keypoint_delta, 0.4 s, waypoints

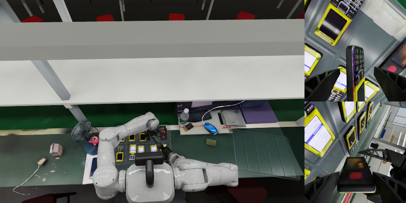R 58 1289 466, -59 35 72, -46 -89 5, 55. L 15 1307 520, 5 99 -9, 79 1 61, 68. Camera 1391, 1 83 56, 100 -1 0

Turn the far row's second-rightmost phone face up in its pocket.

R501500500517454536483546464 L500501500503500503497499497
